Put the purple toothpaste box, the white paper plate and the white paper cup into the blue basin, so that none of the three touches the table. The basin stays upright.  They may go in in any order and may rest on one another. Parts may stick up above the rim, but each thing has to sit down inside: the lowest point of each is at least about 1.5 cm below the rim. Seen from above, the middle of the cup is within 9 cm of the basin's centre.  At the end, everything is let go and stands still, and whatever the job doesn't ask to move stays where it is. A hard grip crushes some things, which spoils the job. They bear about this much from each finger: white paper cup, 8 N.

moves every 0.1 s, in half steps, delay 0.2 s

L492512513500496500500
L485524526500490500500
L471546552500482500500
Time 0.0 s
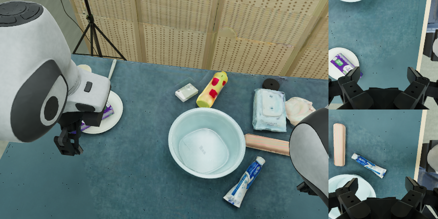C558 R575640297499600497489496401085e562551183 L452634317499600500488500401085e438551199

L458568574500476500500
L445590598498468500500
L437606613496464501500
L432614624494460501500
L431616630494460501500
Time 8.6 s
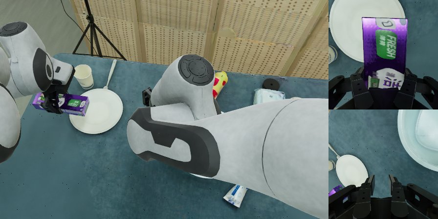C558 R487665348470592526559539429027e553550246 L409685373501600502483502401058e433556277

R369618592518464512500 L456460490494558503490
R384618584516466512500 L456460490494556503490
R397614576516468512500 L456462490495556505490
R422604567511478509500 L470466490494540503490
R441596556509488507500 L483472490494524503490
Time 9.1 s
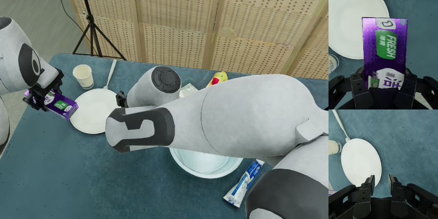C558 R465683361459587527571549449027e545565269 L401682373501600502450502413058e430556276

R458586546505494505500 L495476491494512503490
R464576535505496505500 L499478490494508503490
R469552526504496503500 L499478490494506503490
R474532520504496503500 L496478488494504503490
R478516515 L497480490
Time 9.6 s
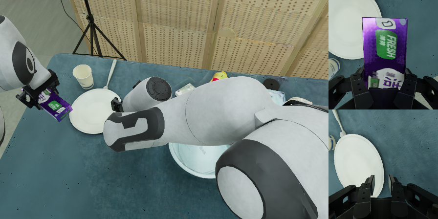C558 R458699367456586526573551454027e541579281 L398681373501600502440502420058e429556276

R482508513 L497484492
R483506510 L497492496
R485508510
R487508508
R491508505 L502506500
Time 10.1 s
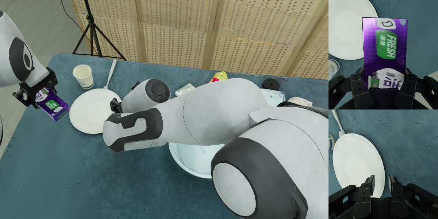C558 R457701368455585527573552455027e540583283 L398677371500600500438500421058e429555274

R495506505 L502504500
R498502502 L502504500
L500504500
L500504500
L500504500
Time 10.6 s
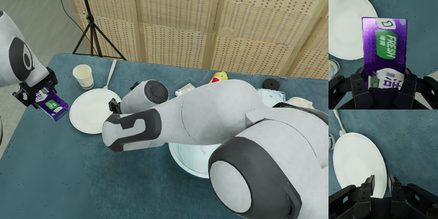C558 R455702369454585527573553457027e540585284 L398677371500600500438500421058e429555274

L500504500
L500504500
L500504502
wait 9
R499504496
R495508493
R495508493
R495512493
R495514493
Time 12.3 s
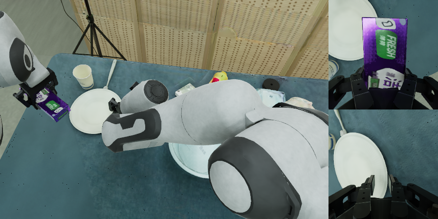C558 R455702369454584527573554457027e540585284 L398678371500600499439499421058e429555275

R496520497
R496524499
R496526503
R495528505
R495528507
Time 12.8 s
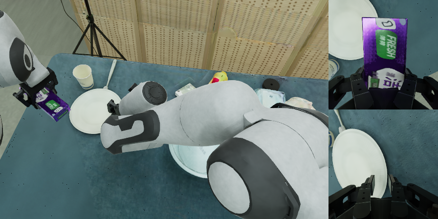C558 R454703368454585526573553457027e539585284 L398678371500600500439500421058e429555275

R493528509
R491526511
R492524513
R490522515
R490520517
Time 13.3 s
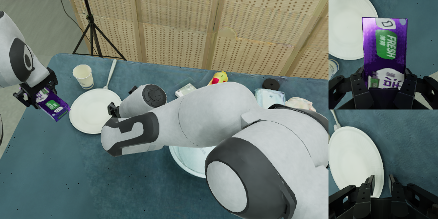C558 R454705367454585526573553457027e539586284 L398678371500600500439500421058e429555275

R492520517
R492520517
R492518517
R492516517
R492516515
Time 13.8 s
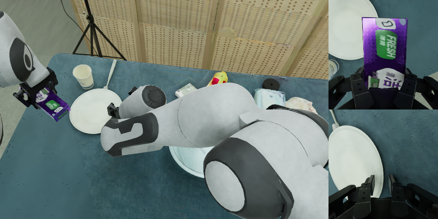C558 R454706367454585526573553457027e539587285 L398678371500600500439500421058e429555275

R494516515
R500500500500500500500
R500500500
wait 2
R499504504
R497508510500504500500
R496506513
R492506513
R488506514
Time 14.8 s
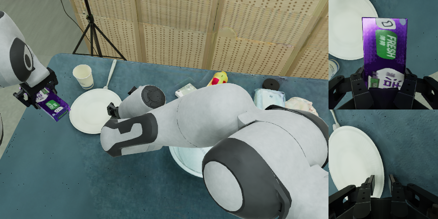C558 R453707368454585526573553457027e538588285 L398678371500600500439500421058e429555275

R484508514
R485508512
R487510512
R491510509
R493508509
